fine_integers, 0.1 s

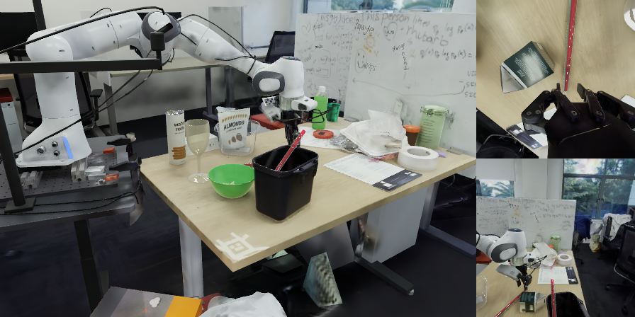R 782 -98 56, 7 -1 -100, 19 98 0, 47. Camera 189 -1250 561, 29 88 -39, 95 -31 0
78166,-9761,5621,2939,30606,-114,4724

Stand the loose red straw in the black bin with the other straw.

79071,-9823,3635,2941,30262,-136,2597
